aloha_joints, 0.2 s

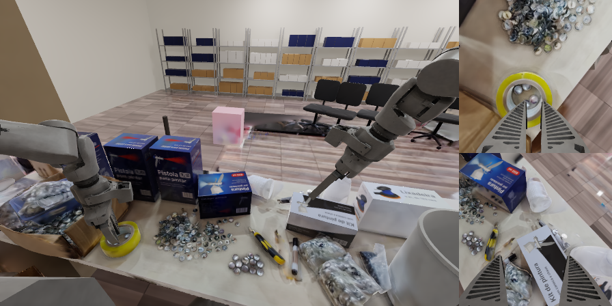R joints 3 -82 -80 -119 80 -76 14, 246 -292 223, 26 22 -94, 64 -77 0, 119. L joints -34 73 147 -109 -35 45 -44, 174 409 65, 0 0 -100, -92 -39 0, 28. Base. Camera -229 25 635, 86 -1 -51, 0 -100 1
[-0.595, 1.270, 2.566, -1.897, -0.610, 0.780, -0.762, 0.24, 0.058, -1.438, -1.400, -2.075, 1.397, -1.328, 0.248, 0.99, 0.000, 0.000, 0.000]

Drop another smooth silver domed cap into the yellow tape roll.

[-0.573, 1.223, 2.517, -1.933, -0.678, 0.842, -0.724, 0.20, 0.058, -1.438, -1.400, -2.075, 1.397, -1.328, 0.248, 0.99, 0.000, 0.000, 0.000]
